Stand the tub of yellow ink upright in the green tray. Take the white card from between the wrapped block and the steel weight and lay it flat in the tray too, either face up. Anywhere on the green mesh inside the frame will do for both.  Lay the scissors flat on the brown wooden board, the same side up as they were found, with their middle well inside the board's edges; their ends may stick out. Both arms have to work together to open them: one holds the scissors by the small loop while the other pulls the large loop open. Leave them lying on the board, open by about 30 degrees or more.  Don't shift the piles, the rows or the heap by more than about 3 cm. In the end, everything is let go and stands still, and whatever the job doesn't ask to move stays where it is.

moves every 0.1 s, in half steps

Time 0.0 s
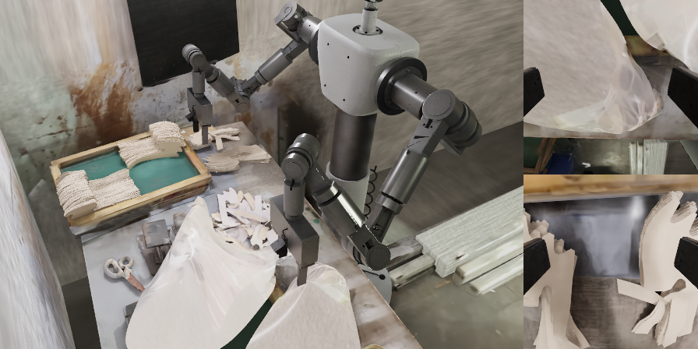C537 R441752656496600497456501590094e481731692 L522725457502600501458500591094e569704451

L504502497501502498500e504502497
R504502500 L516506494505508498500e512504493
R504502500 L530510488511514496500e527508486
L545516480515520496500e538510481
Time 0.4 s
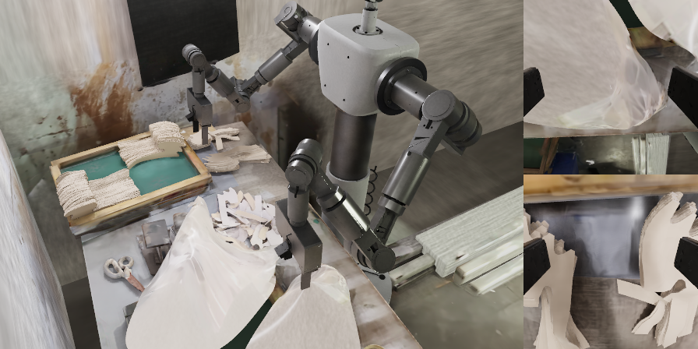C537 R441752656496600497456501590094e481731692 L526726455504600507464495593094e573705450

L556516476519524498500e549514477
L566516474521526497500e558514472
L572514470524528501500e565512471
L577510470524530505500e572512470
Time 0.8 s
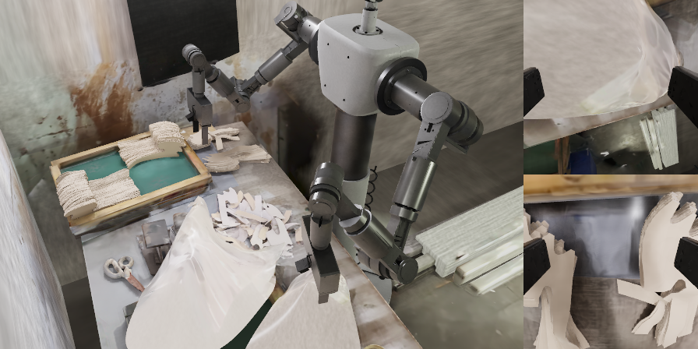C537 R441752656496600497456501590094e481731692 L540730449506597522484479596094e586708444

L579502469524532510500e574508471
L579496469524532514500e577504473
L575492474521532517500e574502476
L572486475517532519500e573498478
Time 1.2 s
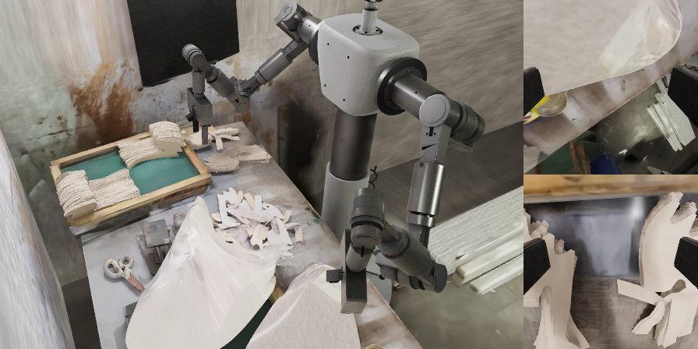C537 R441752656496600497456501590094e481731692 L556729443502593537511463592094e602709439

L566482479516528521500e567494481
L558478481512526521500e559492484
L550478484508524520500e551492487
L541480489507520517500e541492489
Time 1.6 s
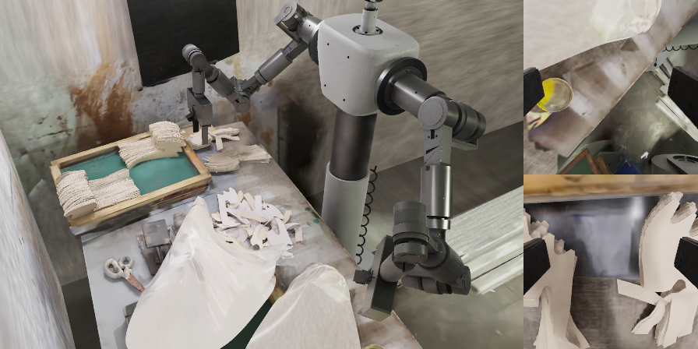C537 R441752656496600497456501590094e481731692 L568724439495589545533459585094e614707435

L529484490505514513500e530492492
L516492494501510507500e516496494
L506496501e505498498
L503498504
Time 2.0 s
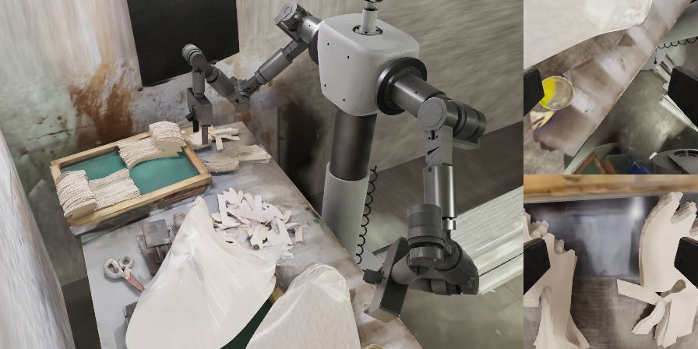C537 R441752656496600497456501590094e481731692 L571723437493588546539459583094e617707434

hold
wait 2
L500500500e500500500
L501506498503504504500e506502501
L500512496505508509500e514506502
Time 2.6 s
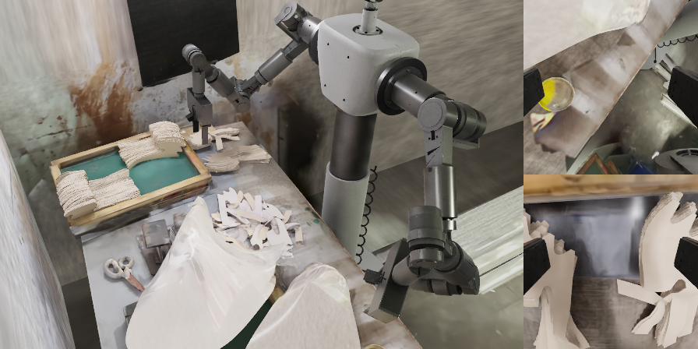C537 R441752656496600497456501590094e481731692 L571724437493588548542459581094e619707435

L502520492503508512500e520508505
L503526488504510515500e525512508
L505530485505512518500e530510508
L505534480502512519500e534510508
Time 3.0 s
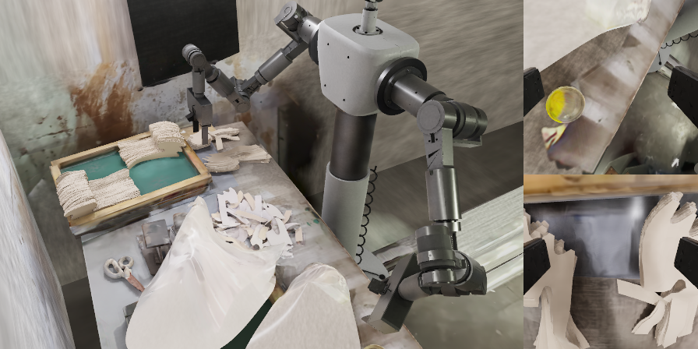C537 R441752656496600497456501590094e481731692 L572730435486585551554464576094e624710436

L509538478501514521500e536510508
L513542473500514522500e539510510
L517544468497514521500e539510510
L518544467494514522500e539508510
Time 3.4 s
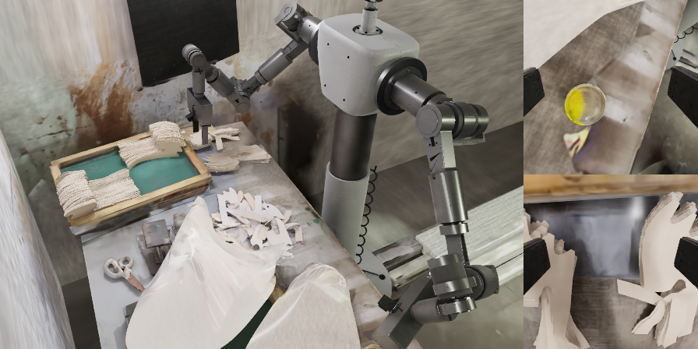C537 R441752656496600497456501590094e481731692 L574738428477583551568476569094e633712439

L521542466492514521500e539506510
L526542464491512518500e539504510
L528540465491512518500e535504510
L526536468490510515500e531504510
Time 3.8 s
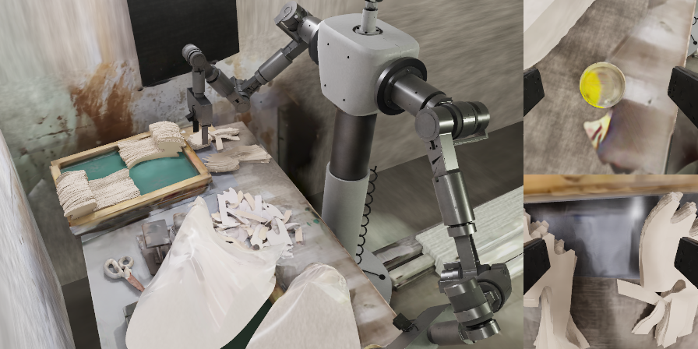C537 R441752656496600497456501590094e481731692 L580747421470582548577491563094e641713441

L525530472490508511500e527502509
L523526476491508509500e522500506
L518520482495506506500e516500503
L509510491496502503500e510500503
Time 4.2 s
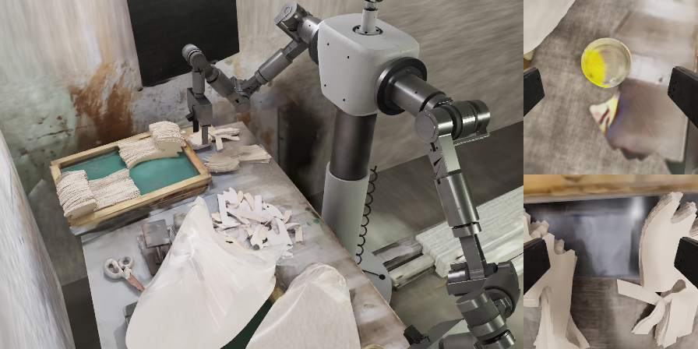C537 R441752656496600497456501590094e481731692 L584752416467583545580499559094e645713442

L504504497e504500502
hold
hold
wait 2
L496510505
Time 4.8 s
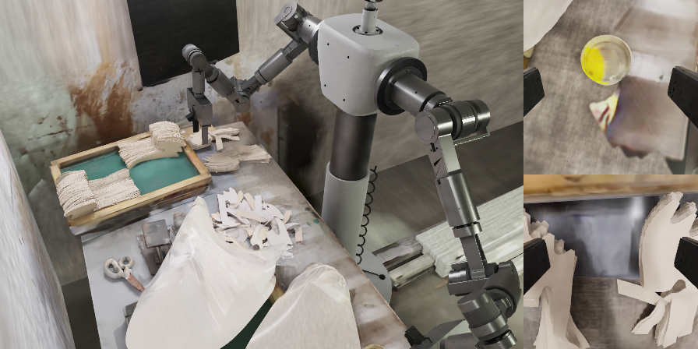C537 R441752656496600497456501590094e481731692 L584753416467583545580500560094e645713443

L493520510
L491524514
L491524514
L492524512
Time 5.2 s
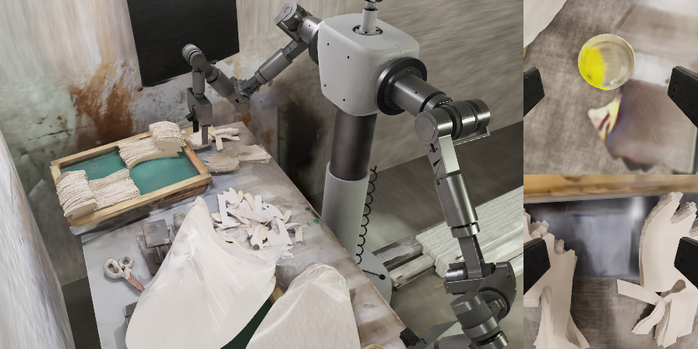C537 R441752656496600497456501590094e481731692 L582757418467583544580500560094e645716445

L490524511
L494516508
L494516508
L492522512
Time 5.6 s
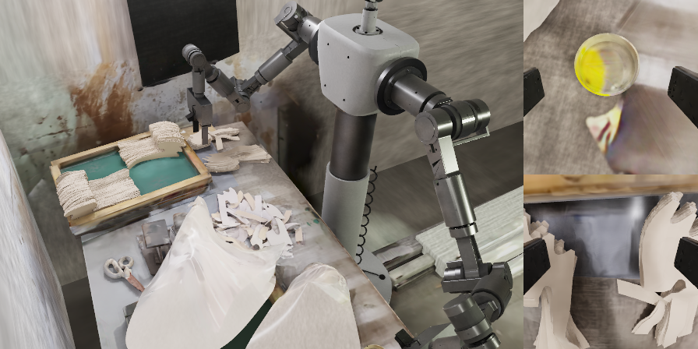C537 R441752656496600497456501590094e481731692 L581761420467583544580500560094e645718447

L491524514
L492524512
L492522512
L492522512
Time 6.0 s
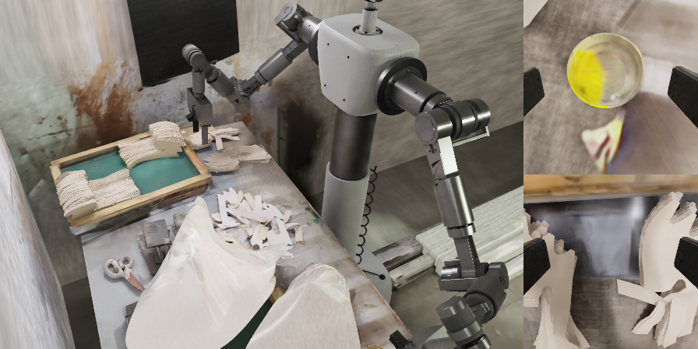C537 R441752656496600497456501590094e481731692 L579766422467583544580500560094e644721449

L494514508
L494516508
L492522512
L492520512
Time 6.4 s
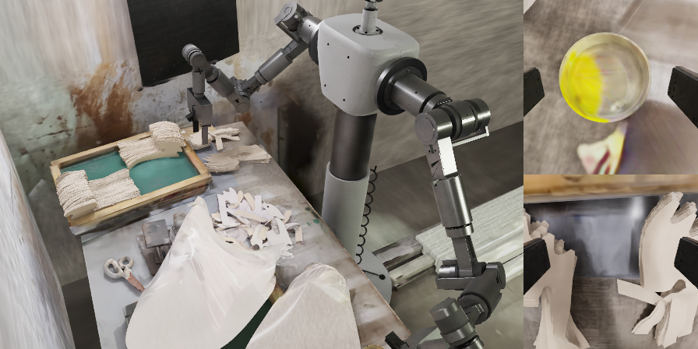C537 R441752656496600497456501590094e481731692 L577770424467583545580500560094e644723451

L492518512
L492522512
L493520510
L496508505500502500460
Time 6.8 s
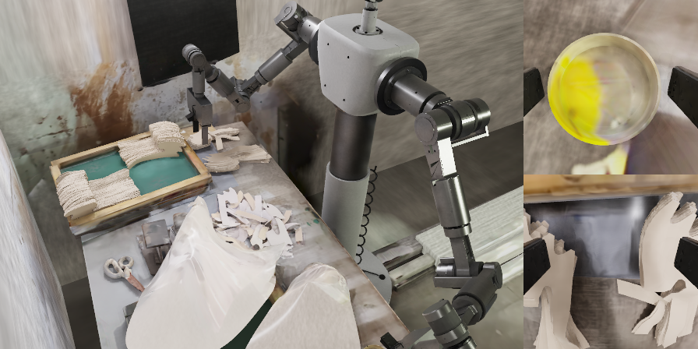C537 R441752656496600497456501590094e481731692 L576774427467583545580500559084e643725453

L499502502500502500460
L500500500500500500460
L500500500500500500460
L500500500500500500460
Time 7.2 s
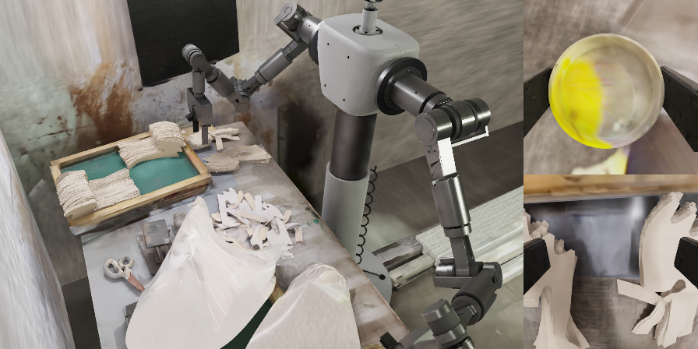C537 R441752656496600497456501590094e481731692 L576774427467583545581500559073e644725453

L500500500500500500460
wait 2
L518478504
L535458506
L539446503
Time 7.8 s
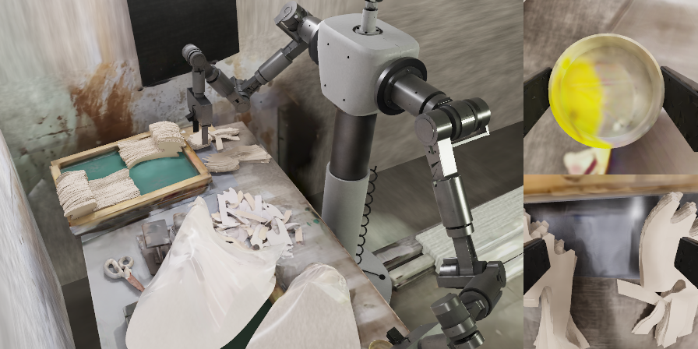C537 R441752656496600497456501590094e481731692 L580769427467583545581500559073e646723453

L536438500
L526424493
L519410489
L517406488
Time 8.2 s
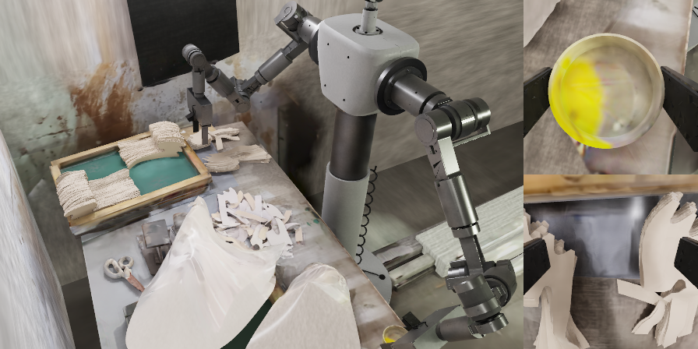C537 R441752656496600497456501590094e481731692 L586751426467583545581499559073e649718449

L517406488
L515404487
L515404487
L508446493
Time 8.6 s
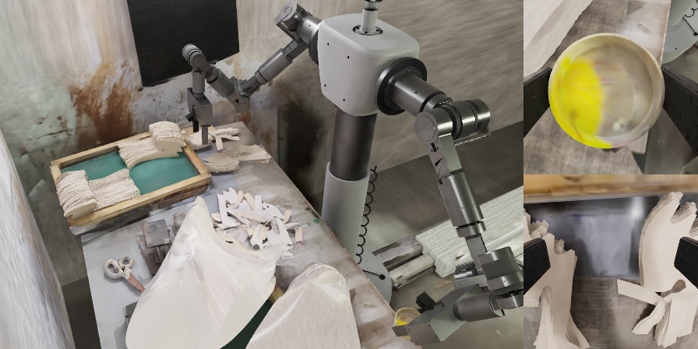C537 R441752656496600497456501590094e481731692 L589732424467583545581500559073e648711441

L502488496
hold
hold
L495500502e497502501
L482502505503498499490e489504499
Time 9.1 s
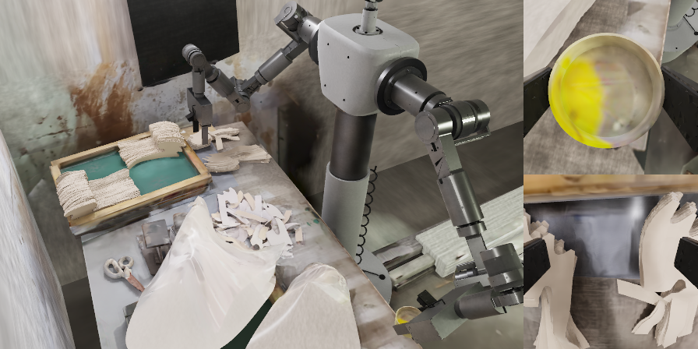C537 R441752656496600497456501590094e481731692 L588731424467583545581500559073e647710440

L464506509504494497490e481506498
L445508513504494495490e470508497
L426510520504494495490e458508495
L409506527504492495490e449508495
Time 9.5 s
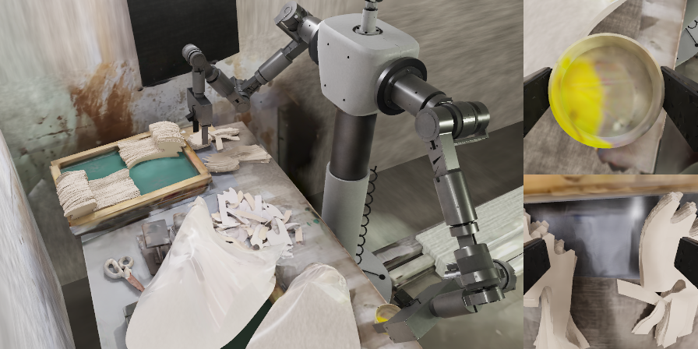C537 R441752656496600497456501590094e481731692 L575733428468583546577494563073e639711439

L396502536505492494490e439506493
L381498545504492495490e428504492
L369490555504492495490e419500492
L364482565503492495490e412494493
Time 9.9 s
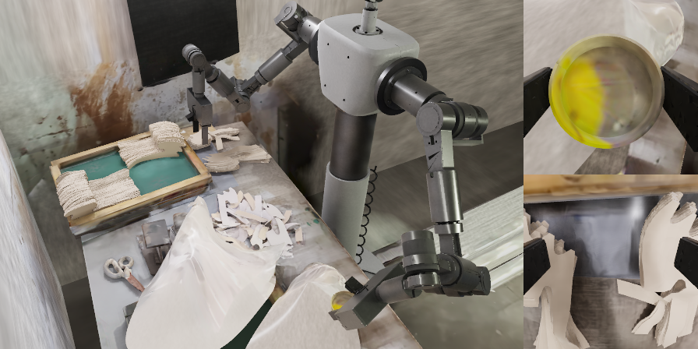C537 R441752656496600497456501590094e481731692 L549733438469583547572488569073e624711438

L358470578501492498490e405490494
L358460591500494500490e400482496
L361452604500496500490e395472496
L367442614499496502490e392464499
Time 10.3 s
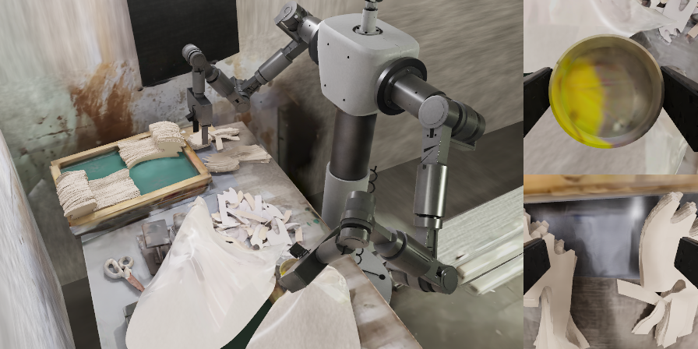C537 R441752656496600497456501590094e481731692 L518724459468583546567486572073e602706437

L376434622496498505490e392456503
L390430631496500505490e393446506
L407430642497500505490e395440509
L423428641497500507490e403436513
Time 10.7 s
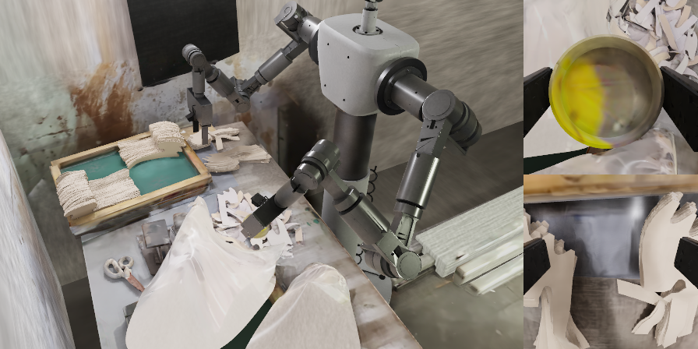C537 R441752656496600497456501590094e481731692 L498711485465583544566489574073e582697438

L442432639495502506490e407430517
L458438637495502506490e413426520
L471446628495502506490e425428522
L485456617495504506490e433430523
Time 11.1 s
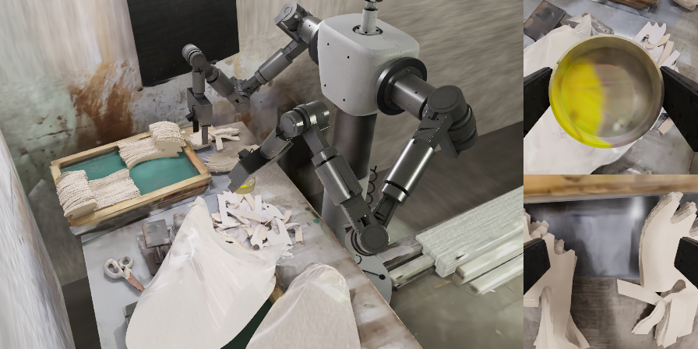C537 R441752656496600497456501590094e481731692 L488697517462583541567495574073e562680443

L496466605495504506490e444436524
L503474590496502505490e454442522
L506480574496502503490e464448520
L506486556496504503490e472458517
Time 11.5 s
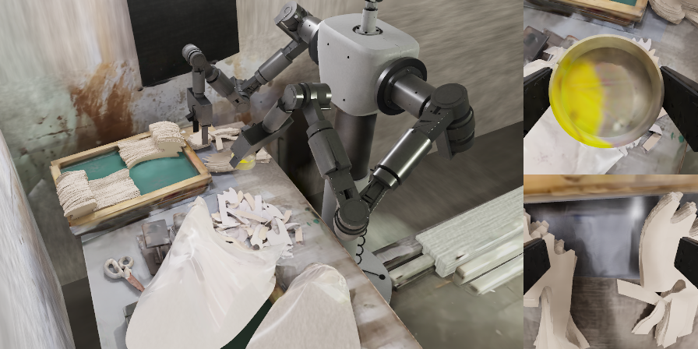C537 R441752656496600497456501590094e481731692 L489692536460583539569499573073e552669447

L506492538e480472513
L505496522e490484506
L503498508e496494503
hold
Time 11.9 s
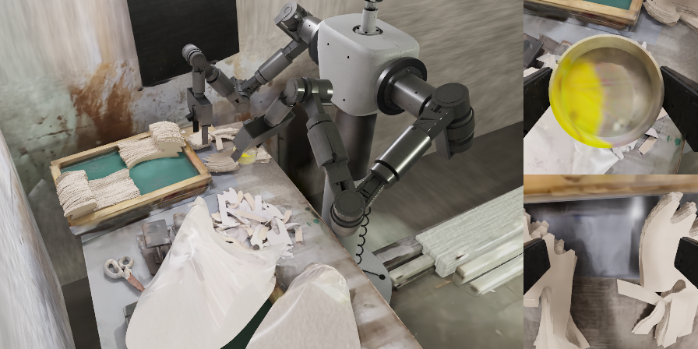C537 R441752656496600497456501590094e481731692 L489691540460583539569499572073e550665449

hold
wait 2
L487504505e497508507
L455516520505498504490e485532526
L416534537508496506490e476562550
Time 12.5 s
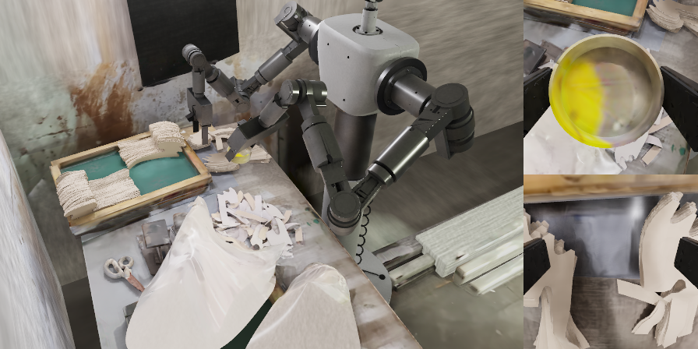C537 R441752656496600497456501590094e481731692 L482694543458581540569500573073e548670454

L390558549509494504490e467586577
L376582560509492504490e469602601
L377608567507490503490e477612617
L390634571504490502490e487614632
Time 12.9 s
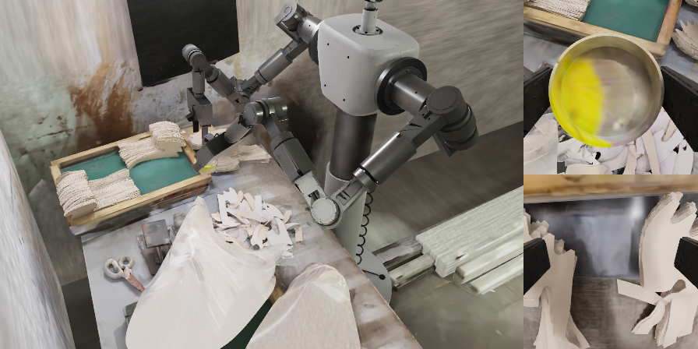C537 R441752656496600497456501590094e481731692 L455714555452578541564499577073e542691475

L416650573499494497490e500604638
L442656574496496494490e508590639
L470650576495498493490e517574630
L493628570492502494490e520554610
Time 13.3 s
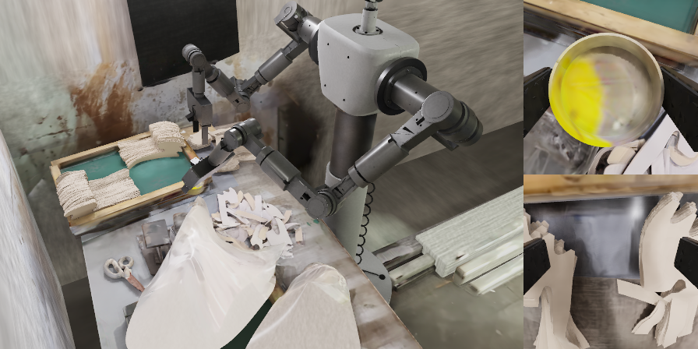C537 R441752656496600497456501590094e481731692 L444746569454581536562500579073e544708502

L503598557494504495490e517536584
L506556538e512520553
L505520513e504506520
L502504501
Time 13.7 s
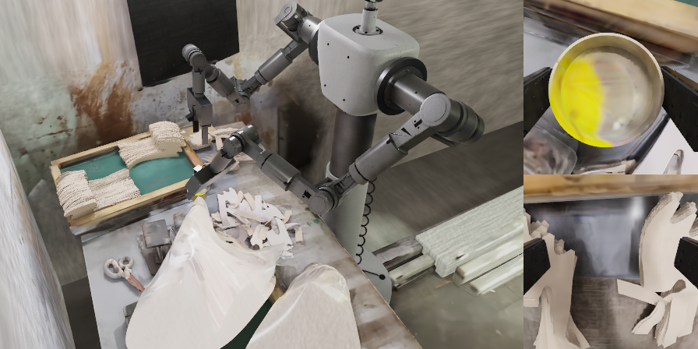C537 R441752656496600497456501590094e481731692 L445757576457583536563499578073e547713512

hold
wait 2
L499512502
L498524504
L498528504
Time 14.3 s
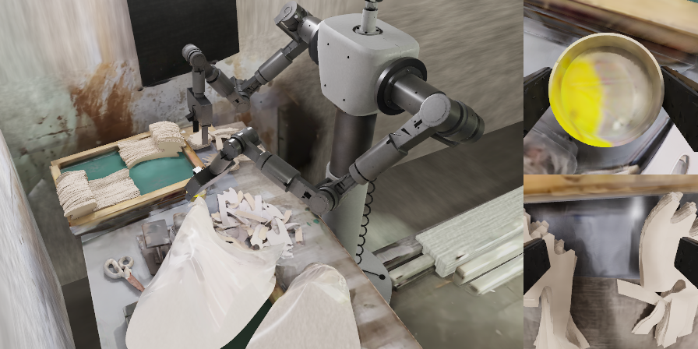C537 R441752656496600497456501590094e481731692 L444759576456582536563500578073e547714512

L498528504e495496491
L498526504e496494489
L499526502
L498528504
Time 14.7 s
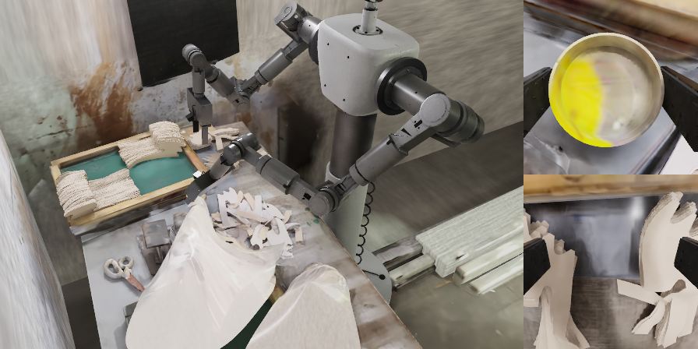C537 R441752656496600497456501590094e481731692 L444765577456582536563500578073e547714512

L498526504
L499516502
L500516500
L500524500
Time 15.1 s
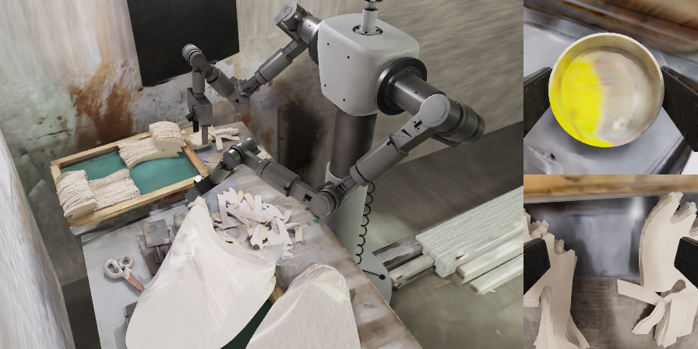C537 R441752656496600497456501590094e481731692 L444770577456582536563500578073e548715512

L500520500
L500508500498500499522
L500502500498500499522
L502500501500500500514
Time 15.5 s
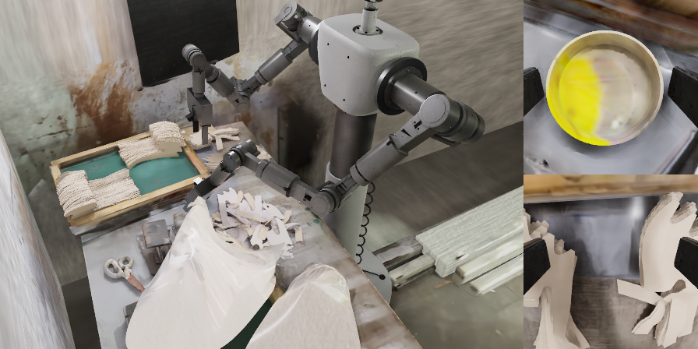C537 R441752656496600497456501590094e481731692 L444771578456582535563500578094e548715513

hold
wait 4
L510462494
L518424486
L521414484500500500492
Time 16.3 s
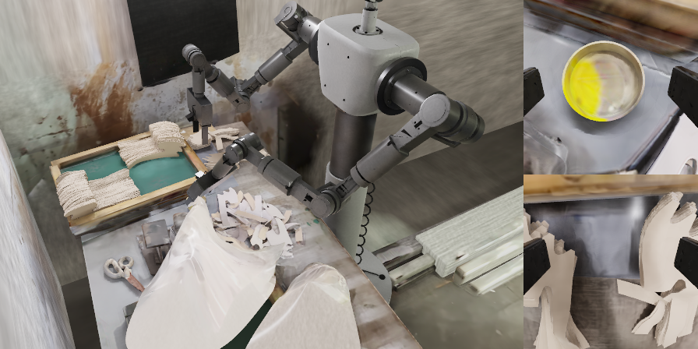C537 R441752656496600497456501590094e481731692 L447761576456583536563500578092e548715510

L524414483500500500492
L524414483500500500483
L526414484500500500484
L526414484500500500480
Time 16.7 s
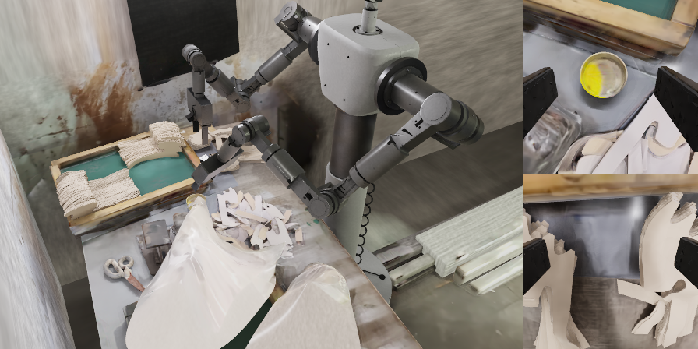C537 R441752656496600497456501590094e481731692 L452743573456583536563500578068e545711505

L526414484500500500484e479466470
L526412484500500500481e477460469
L525412481499500502484
L514452489499500502495
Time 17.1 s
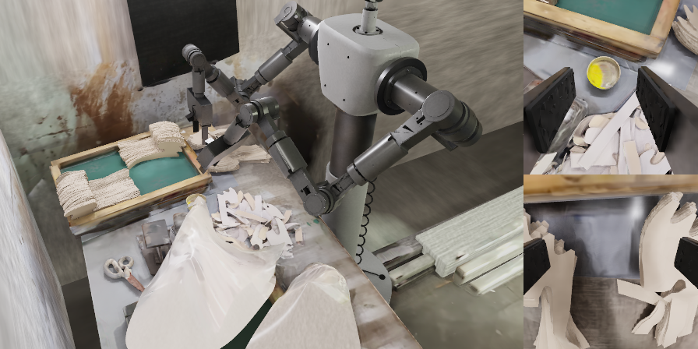C537 R441752656496600497456501590094e481731692 L458725569456582536563500578045e542705501

L502488496
hold
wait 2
L501498498501502498500e499500502
L504488491505504498500e504504502
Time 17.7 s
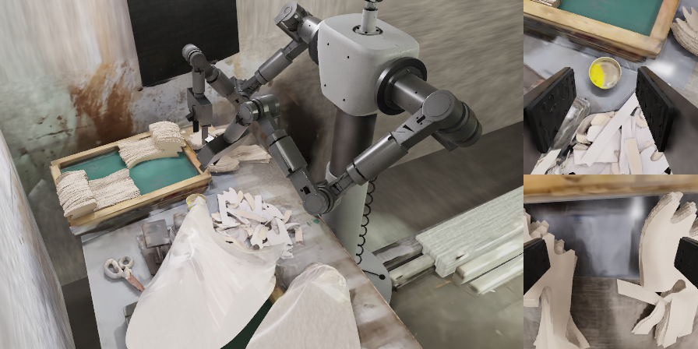C537 R441752656496600497456501590094e481731692 L458723568456582536563499577044e542705500

L507474481509506500500e509512500
L512466470513510500500e513518500
L516460459519512502500e520526501
L521456448522512506500e525530503
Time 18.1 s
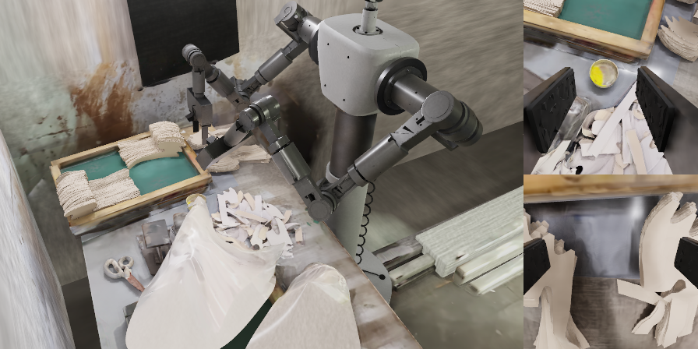C537 R441752656496600497456501590094e481731692 L461716560458577548569492572044e545709500

L526456437522512509500e527532504
L530460428522514510500e528532507
L533464423522512515500e529532509
L538470421519510520500e532534511
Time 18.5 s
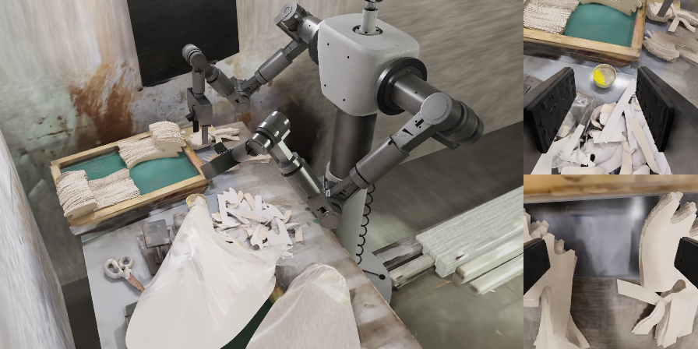C537 R441752656496600497456501590094e481731692 L467707544456564564577490563044e551716502

L542480423516508521500e531532513
L542488427513506520500e527528513
L541492433508504520500e524522514
L537496447507502517500e521520512
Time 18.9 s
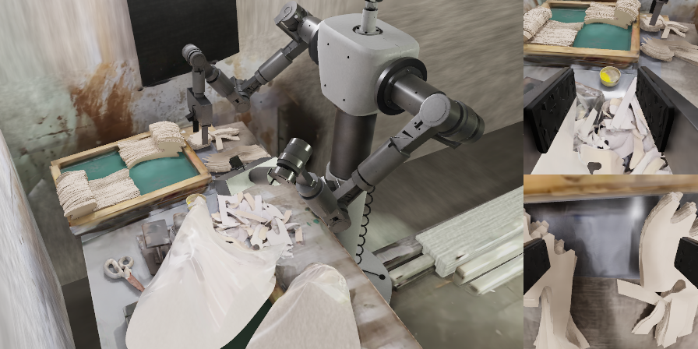C537 R441752656496600497456501590094e481731692 L476704529450551570580497559044e556721504

L527500462505500513500e517516511
L516500477503500508500e510508507
L508500493e504502502
hold
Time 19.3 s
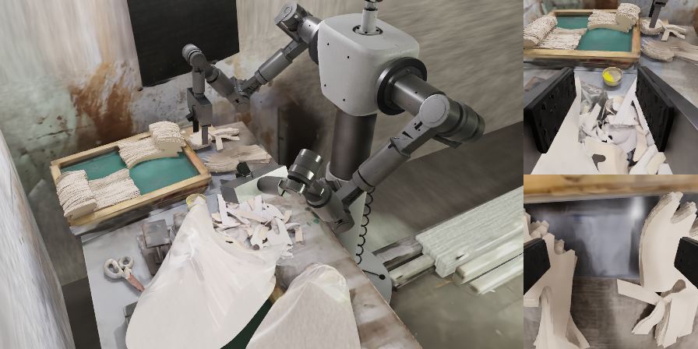C537 R441752656496600497456501590094e481731691 L479704525448547571580500560044e558723505

hold
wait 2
R506494474496490503500e502500483
R523476411491464509500e505500438
R545452351486438515500e512496393
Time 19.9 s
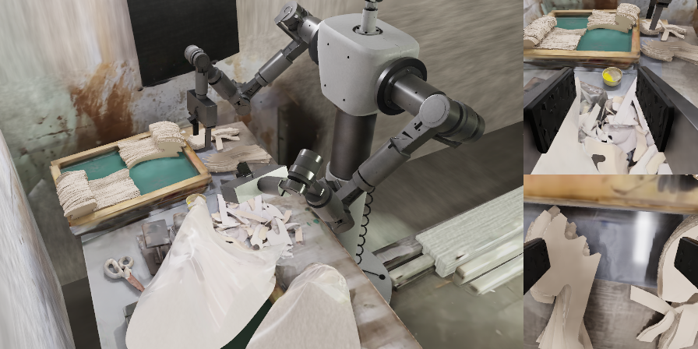C537 R445749643492599491439503579094e483731683 L479704525448547571581500559044e558723505

R560432325481428520500e518488371
R562432344483434521500e522484382
R546452400489458514500e517486424
R520480459496484505500e507494468
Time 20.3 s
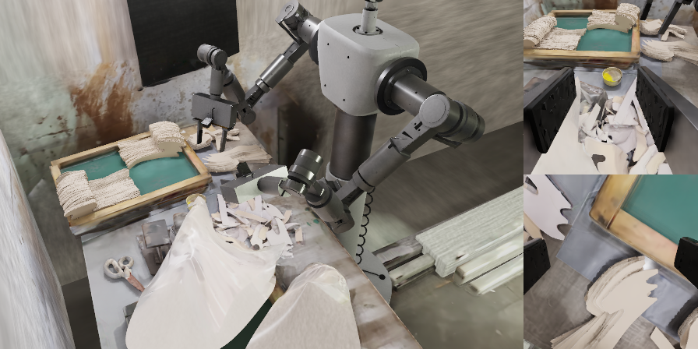C537 R455737616487596477413500549094e486728663 L479704525448547571581500559044e558723505

R503496493
hold
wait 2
R496500494e499498497
R490504475501492498500e500494487
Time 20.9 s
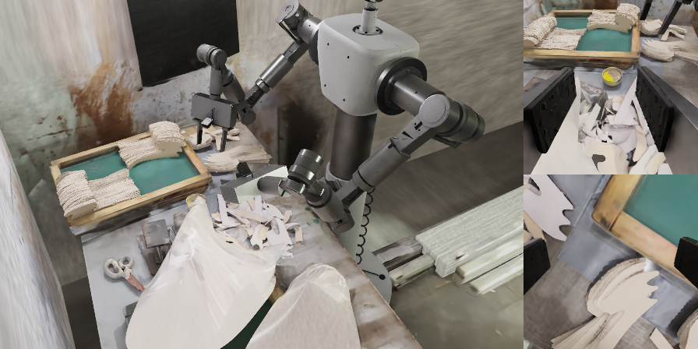C537 R455737615488597477412500548094e486728661 L479704525448547571581500559044e558723505

R481508453501482498500e497488474
R474514434502476496500e495482464
R471520422504472497500e494476457
R472524415505470498500e495472451
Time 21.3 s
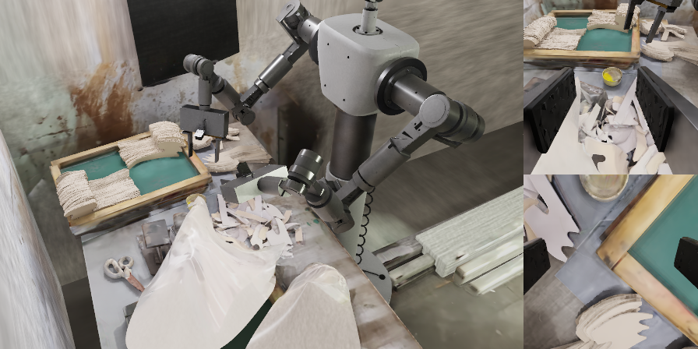C537 R449741600494597478404501530094e485724654 L479704525448547571581500559044e558723505

R477528415507468499500e496468449
R481532420509468500500e497468452
R486534429509470500500e499470457
R491530440506474501500e500474464
